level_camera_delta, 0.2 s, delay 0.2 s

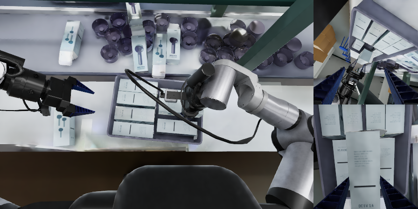R 124 710 180, -25 97 3, 10 -1 100, 61. L -213 629 170, 72 68 -11, -21 36 91, 86. Camera 884, 3 97 25, 100 -3 0

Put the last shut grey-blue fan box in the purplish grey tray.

R500500500500500500496 L460519486522526512501
